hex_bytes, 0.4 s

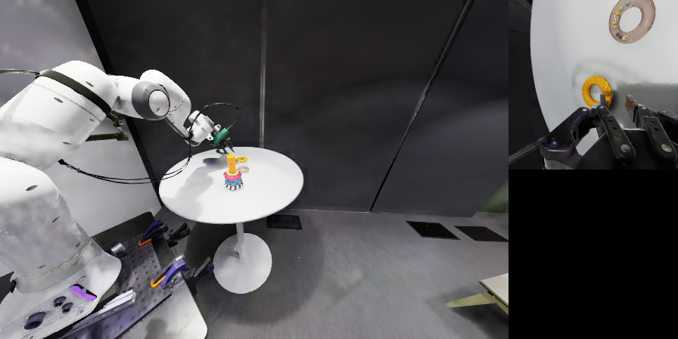R -166 409 978, 57 80 19, -68 59 -43, 30. Camera 498, 0 49 87, 100 1 0

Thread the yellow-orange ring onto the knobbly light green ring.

7817C38477FA7B3890A50
